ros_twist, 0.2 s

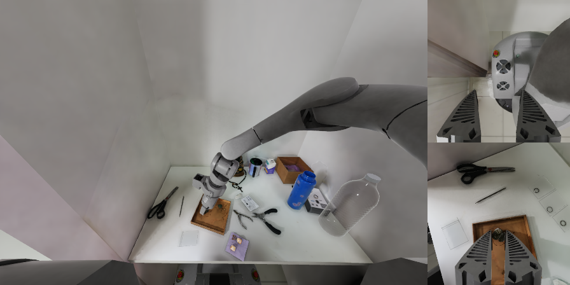R 259 71 28, 13 24 -96, 89 -46 0, 36. L -53 224 -292, 18 0 -98, 0 -100 0, 119. Base. Camera -114 23 631, 87 0 -50, 0 -100 0

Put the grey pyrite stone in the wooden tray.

right_twist: {linear: {x: 0.000, y: 0.000, z: 0.000}, angular: {x: 0.00, y: 0.00, z: 0.00}}
right_gripper: {position: 0.051}
left_twist: {linear: {x: 0.000, y: 0.000, z: 0.000}, angular: {x: 0.00, y: 0.00, z: 0.00}}
left_gripper: {position: 0.119}
cmd_vel: {linear: {x: 0.000, y: 0.000}, angular: {z: 0.00}}
